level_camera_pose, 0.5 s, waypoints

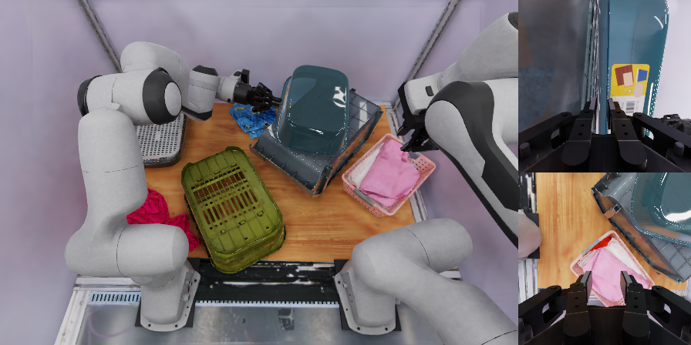R 346 549 412, -5 98 17, -6 -17 98, 34. L 55 755 733, 96 7 -28, 8 -100 -1, 11. Camera 953, -1 86 50, 100 1 0
R587637353495598517494483598034 L514689433596507472508400499011

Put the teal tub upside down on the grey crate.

L515686438597499475499400500000
